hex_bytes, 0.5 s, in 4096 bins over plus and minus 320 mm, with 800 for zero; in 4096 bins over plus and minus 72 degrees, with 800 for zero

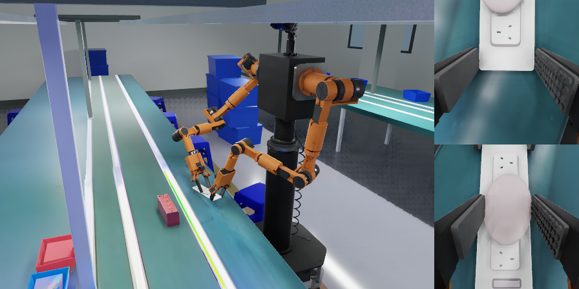R -62 805 1530, 36 82 -44, -77 0 -63, 46. L -3 814 1466, -28 90 33, 77 0 64, 55. Camera 827, 0 34 94, 100 0 0

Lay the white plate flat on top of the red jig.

77380179F80080080072680080080080080080066C
